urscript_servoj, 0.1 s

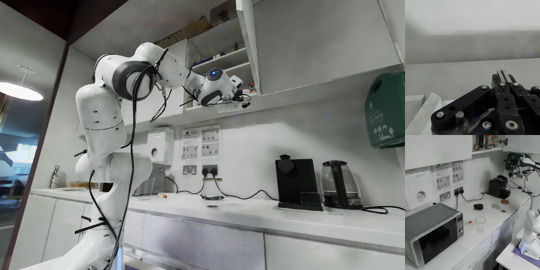R joints 36 -49 -49 -121 24 172 -55, 516 -301 967, 100 5 0, -5 100 7, 0. Camera -365 -583 530, 83 49 26, 50 -86 2
servoj([0.6317, -0.8520, -0.8533, -2.1107, 0.4248, 2.9974, -0.9523])
rq_move(254)

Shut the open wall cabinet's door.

servoj([0.7118, -1.0442, -0.9192, -2.1029, 0.4092, 2.9009, -1.0748])
rq_move(255)
